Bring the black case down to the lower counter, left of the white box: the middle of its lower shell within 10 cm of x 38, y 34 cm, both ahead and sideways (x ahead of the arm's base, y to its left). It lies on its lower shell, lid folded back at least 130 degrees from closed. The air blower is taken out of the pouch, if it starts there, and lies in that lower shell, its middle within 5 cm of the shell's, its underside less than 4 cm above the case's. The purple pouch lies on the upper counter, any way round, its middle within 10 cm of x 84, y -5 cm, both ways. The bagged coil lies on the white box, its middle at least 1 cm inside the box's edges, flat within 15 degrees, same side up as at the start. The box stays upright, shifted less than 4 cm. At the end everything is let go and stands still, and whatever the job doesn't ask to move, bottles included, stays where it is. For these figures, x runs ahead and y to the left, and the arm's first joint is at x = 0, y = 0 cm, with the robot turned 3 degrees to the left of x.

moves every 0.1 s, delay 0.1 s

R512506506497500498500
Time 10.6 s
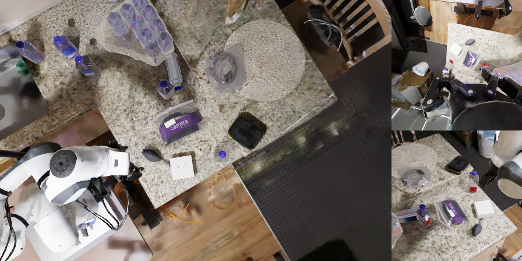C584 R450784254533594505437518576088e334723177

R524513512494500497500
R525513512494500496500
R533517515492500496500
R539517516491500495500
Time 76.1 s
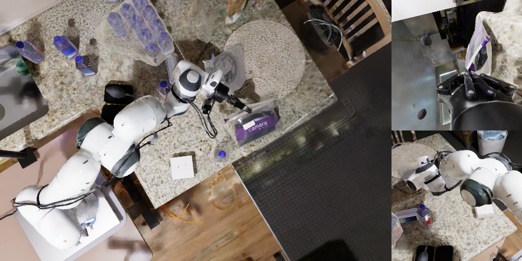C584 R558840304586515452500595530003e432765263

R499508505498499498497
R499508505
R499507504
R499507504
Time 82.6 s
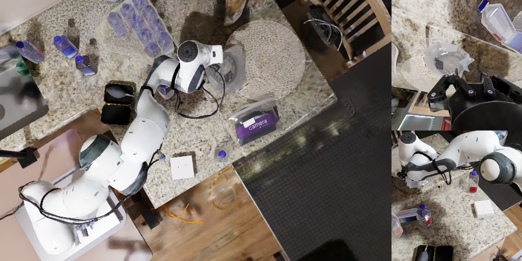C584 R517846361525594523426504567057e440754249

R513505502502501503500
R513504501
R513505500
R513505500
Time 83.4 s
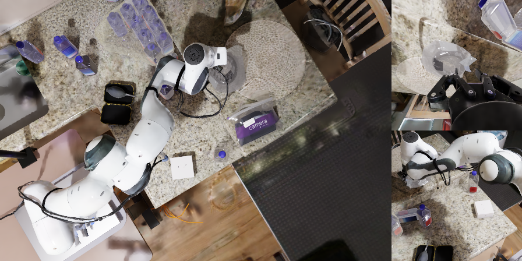C584 R520849361522594525426500567057e442758249

R500496501
R499497500
R499498500
R499500499
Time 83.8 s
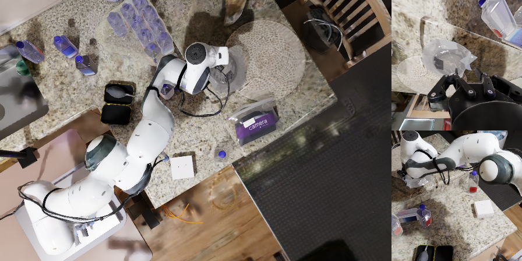C584 R520848362522594525426499568057e442759249

hold
hold
hold
R500500498
R500500498
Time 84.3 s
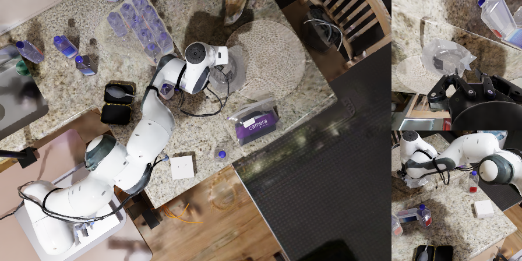C584 R520848362522594525426499568057e442759249

R500500498
R500499498
R500499498
R500498498
R500498498
R500498499
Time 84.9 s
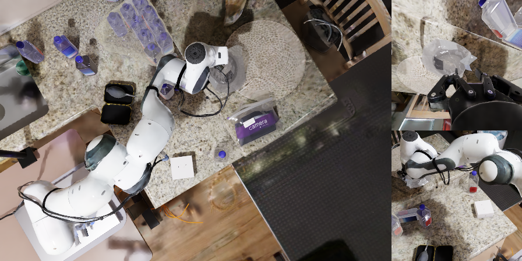C584 R520848362522594525426500568057e442759249

hold
hold
R498501499
R498501499
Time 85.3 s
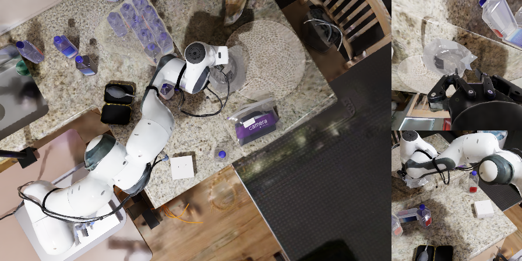C584 R520847362523594525426500568057e442759249

hold
hold
hold
hold
hold
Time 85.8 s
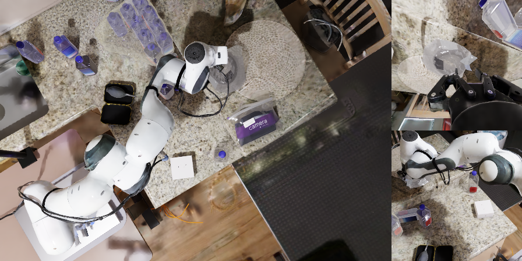C584 R520848361523594524426500567057e442759249

hold
R504514504
R508528509
R510538513
R512544518
R513538520
R514531520503500499500
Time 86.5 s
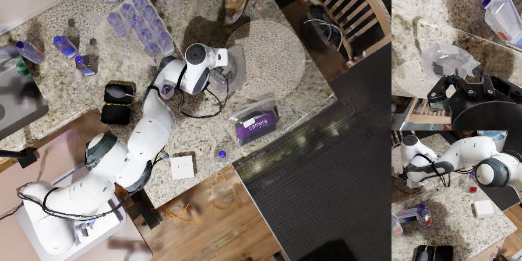C584 R520856361522595522427501568057e442763251

R513520517503499499500
R512511514503499498500
R511507511503498498500
R510505509502498499500
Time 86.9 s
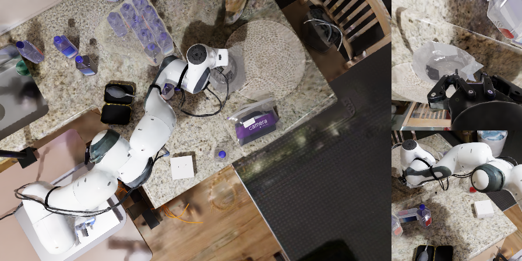C584 R521861363522595523427500569057e442769254

R509505508502498499460
R508506508502498499460
R507506507502499499460
R507502506502500499460
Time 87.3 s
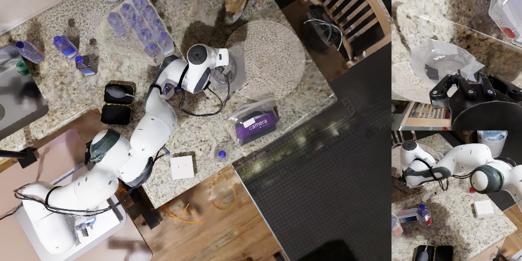C584 R522862364522595523426500568040e442771254

R508497505502500499466
R507493503501501499476
R505494501501501499479
R504494500500501500479
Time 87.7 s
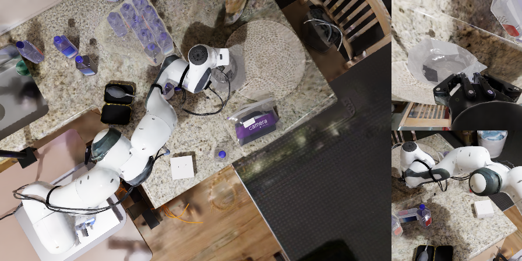C584 R523864366523594525426500567022e442774255

R502494500500500500479
R501495500
R499497500
R498498499
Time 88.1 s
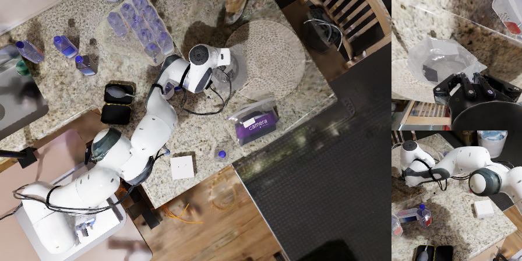C584 R524862366523594525426500568022e442774256

R497499499
R497490498
R496480497
R495467495
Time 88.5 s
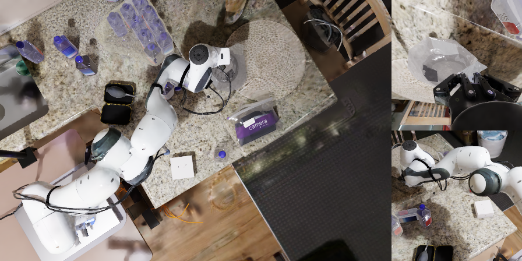C584 R524862366523594525426500568022e442774256

R494456493
R492455490
R490458487
R491473486
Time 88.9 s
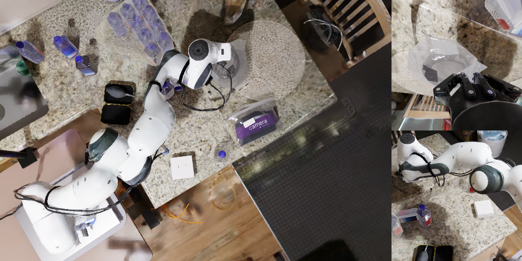C584 R524851368523594527427499568022e441769255

R491487486
R493497486
R493502488
R494502489
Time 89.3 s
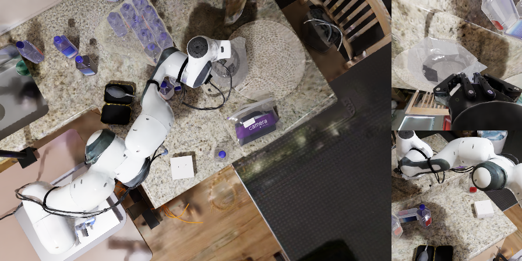C584 R523846367523594526426500568022e440764254

R495499490
R495499491
R493501493
R492505497
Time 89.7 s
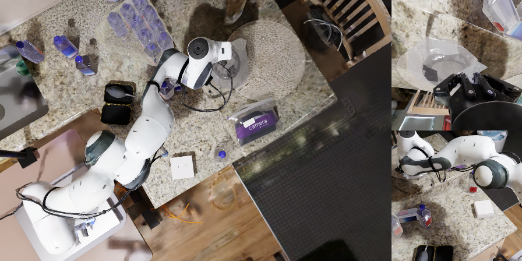C584 R524844365523594525427500568022e441763253

R492507500
R495506502
R499503503
R502501502
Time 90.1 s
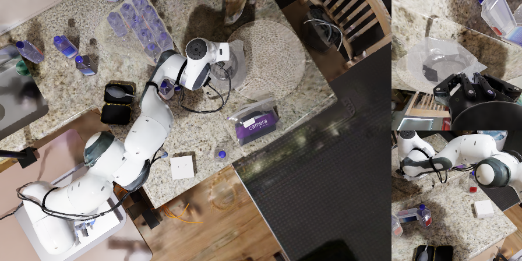C584 R521846364522594524426500567022e441761252

R504499501
R504499501
R503499501
R502499501
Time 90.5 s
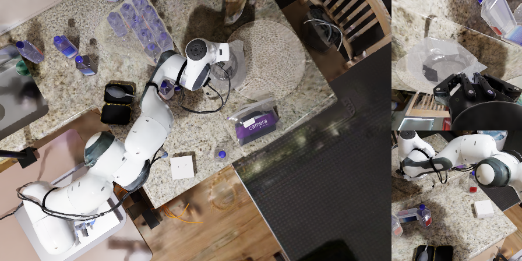C584 R521846364522594525426500567022e441761252

R502499502
R502499502
R502500501
R502500501
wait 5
R496500487500504500490
R492499472500509500490
R491499469500509500490
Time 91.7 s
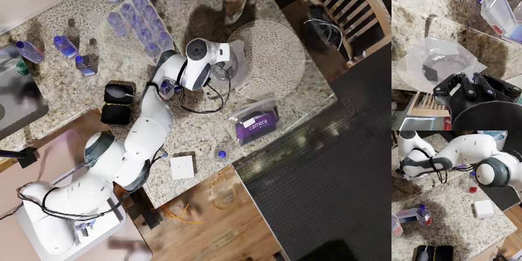C584 R522845364523594525428499569022e441760251

R486496457499510500490
R482494448498512499490
R478493440498513499490
R479493448497510499490
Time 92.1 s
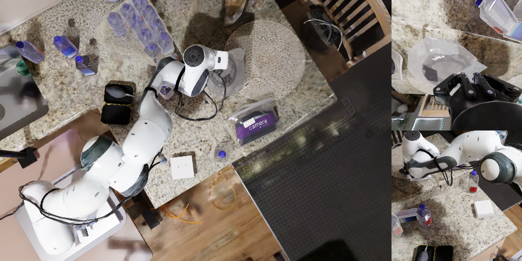C584 R521845357525594524436498577022e440753247

R477494445497511499490
R476494443498512499490
R475495439498513499490
R477496448498510499490
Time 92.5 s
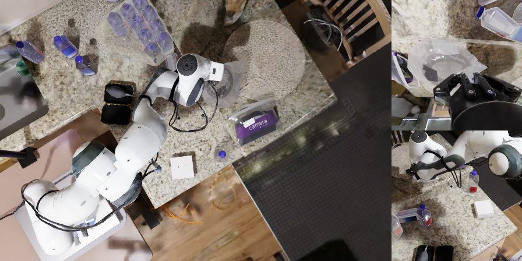C584 R518844345528594520446499584022e437742242

R477496446498511499490
R476497446499512499490
R474498442499513499490
R476498451499510499490
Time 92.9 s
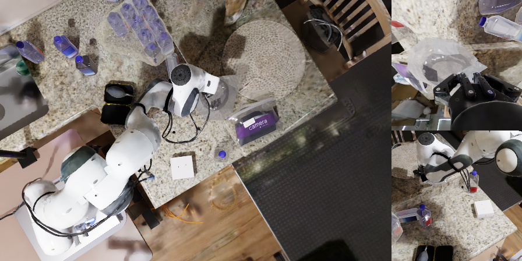C584 R515844333530594516456499590022e433734237

R476498449499510499490
R475498447499512500490
R474498443499513500490
R476498452499510499490
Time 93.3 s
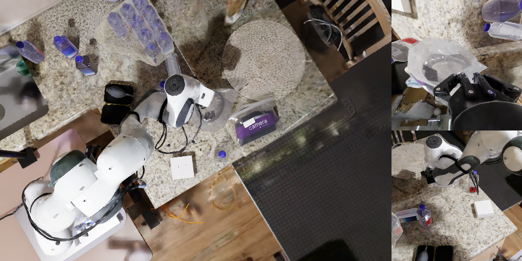C584 R511844322531594511468499595022e428727233

R476498451499511499490
R475499449499512499490
R473500445499513499490
R476499454499510499490
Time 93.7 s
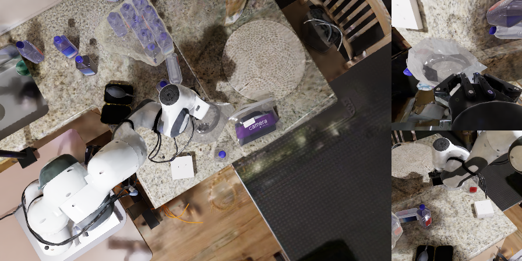C584 R508844310533594507480500598022e423722230

R475499453500510499490
R474498451500511499490
R473499446500513499490
R476499454499510500490
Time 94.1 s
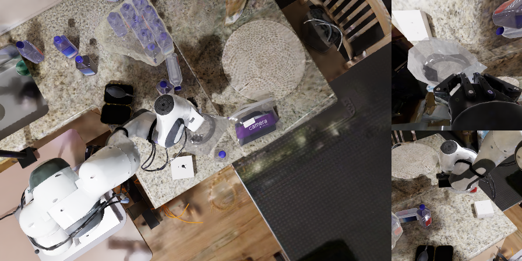C584 R505845298533594503493500600022e418718227

R475500453499510500490
R475501452500511500490
R473503447500513499490
R476502456500510499490
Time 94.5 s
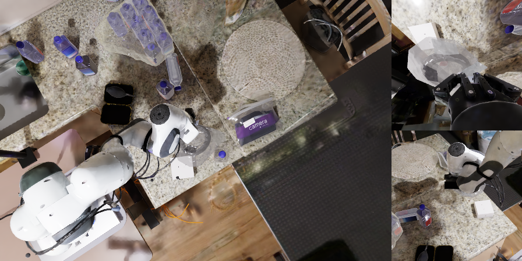C584 R501845287533594498505500600022e413714224

R475507456500509499490
R475511456500510500490
R474516452500511500490
R477514461500508500490
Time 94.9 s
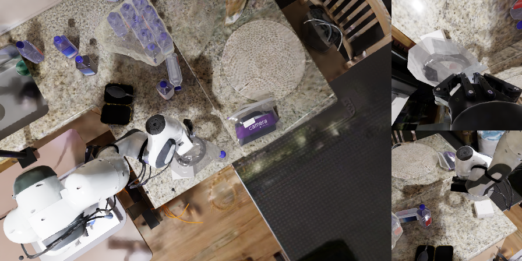C584 R498848275533594494517500599022e410712222

R479522468500505500490
R481529474500504500490
R481539475500503500490
R483534482
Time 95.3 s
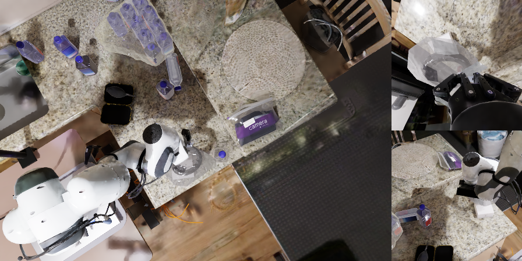C584 R495853266534594491524501597022e411713221

R484540488
R486541493
R487542496
R490536498
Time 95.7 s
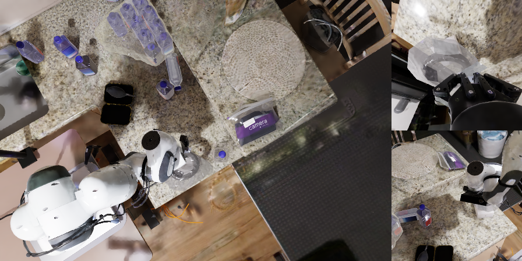C584 R492863261534594490526501597022e416716222

R493532501
R495528502
R495524503
R494522503
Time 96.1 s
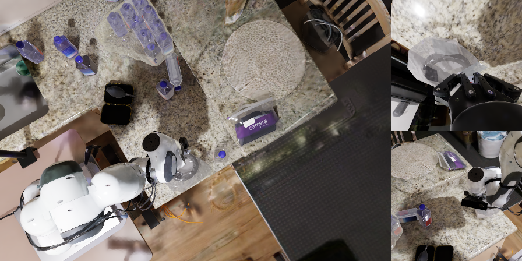C584 R492872260533594490526501596022e422720225

R493519503
R493517503
R493516502
R493515502
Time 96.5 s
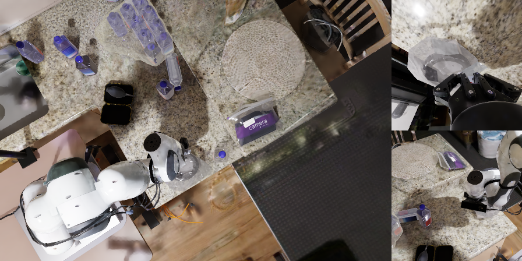C584 R492876260534594490526501596022e425722227

R492515502
R492513502
R491510502
R491507502
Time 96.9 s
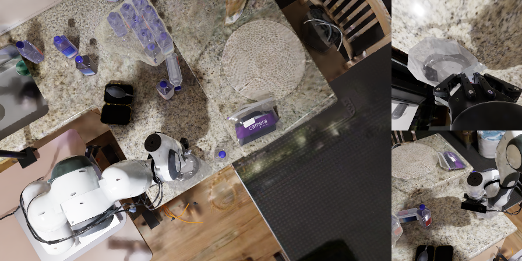C584 R492878260534594490526501596022e426724228

R491506502
R491505502
R491505502
R491504501
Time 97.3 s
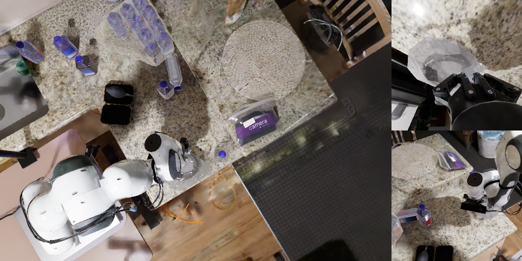C584 R492879261534594490526501597022e427725229

R493503500
R495501499
R496500499500500500519
R497499499500501500519
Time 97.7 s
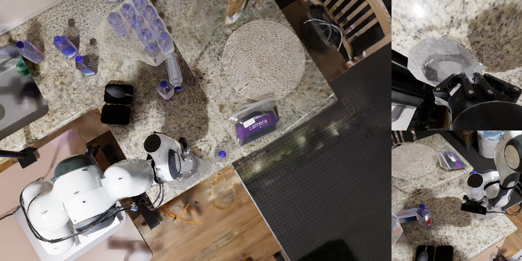C584 R491880261533594491525500597022e427725229

R498499499500501500519
R498499499500500500511
R498499499
R498498499
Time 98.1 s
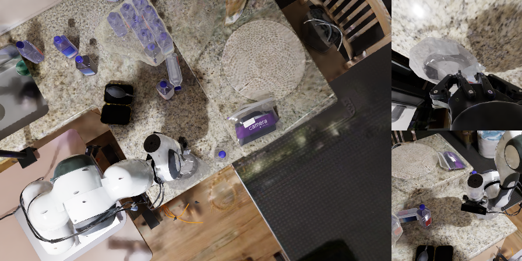C584 R491880261533594491525500597041e427725229

R499498499
R499498499
R500498499
R500498499
R500498500
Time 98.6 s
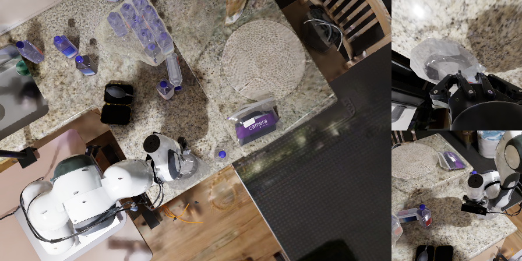C584 R490880261533594491525500597041e427725229

hold
hold
hold
hold
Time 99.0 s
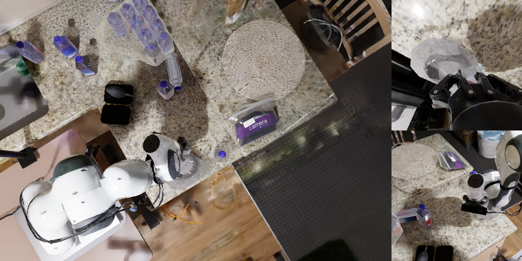C584 R490880261533594492525500597041e426724229

hold
R496488501
R492475502
R488457506
R484442509
R484434510
R485430508
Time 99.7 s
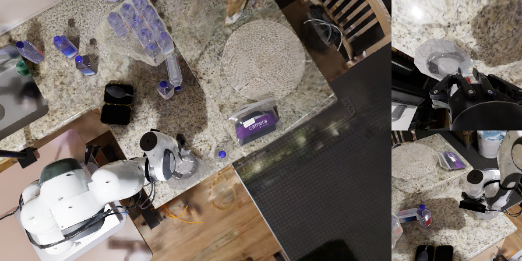C584 R488870265533594493526498597041e419719226

R487437505497499501500
R488445502497499501500
R491465498497499501500
R493482495497499501500
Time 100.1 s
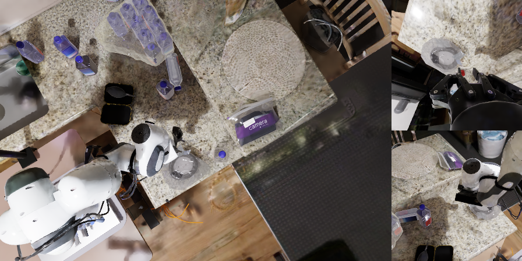C584 R486851269534594494526497597041e405710221

R495495493497499502500
R497501493497499503500
R499502495497500503500
R500501496498500502500
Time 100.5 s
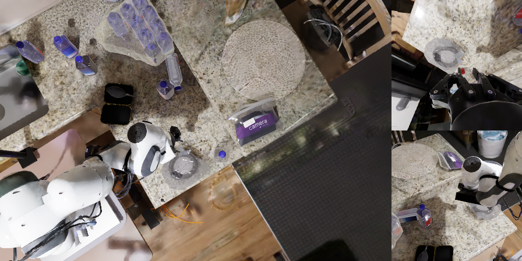C584 R484848268534594493526498597041e400708219

hold
hold
hold
R502499501
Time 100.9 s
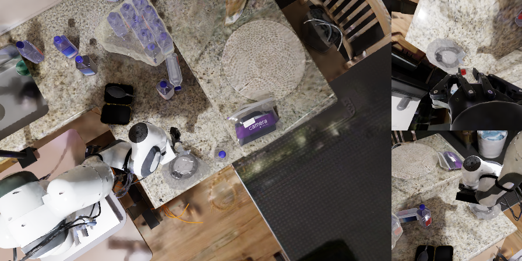C584 R484849267533594491525500597041e400708219

R502499502
R502499502
R502499501
hold
hold
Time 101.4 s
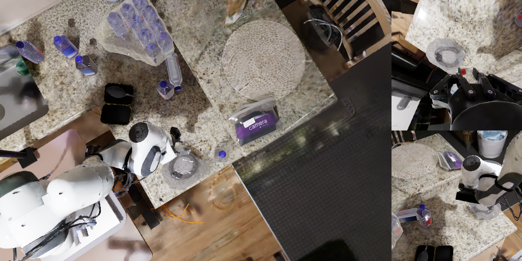C584 R484848268533594491525500597041e400708219

hold
hold
hold
hold
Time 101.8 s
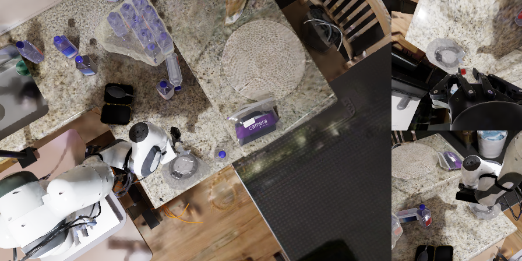C584 R484848268533594491525500597041e400708219

hold
hold
hold
hold
